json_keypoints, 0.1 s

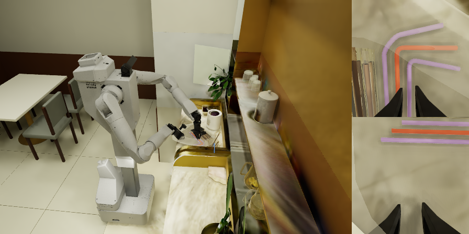R 501 123 16, 52 40 -76, 61 -79 0, 25. L 641 98 37, 13 -18 -97, -81 -58 0, 15. Base. Camera 605 -1500 1355, -8 82 -56, 99 10 0
{"right": {"points": [438.8, 74.7, 106.3, 487.3, 140.6, 15.8, 514.5, 105.2, 15.6]}, "left": {"points": [625.0, 119.8, 153.7, 627.0, 88.1, 36.7, 655.2, 108.2, 36.9]}, "base": [0.0, 0.0, 0.000]}

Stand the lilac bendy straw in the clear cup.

{"right": {"points": [438.6, 76.1, 105.4, 486.4, 140.8, 13.6, 513.6, 105.3, 13.6]}, "left": {"points": [624.8, 119.5, 148.8, 626.6, 86.9, 32.0, 655.7, 107.8, 32.1]}}
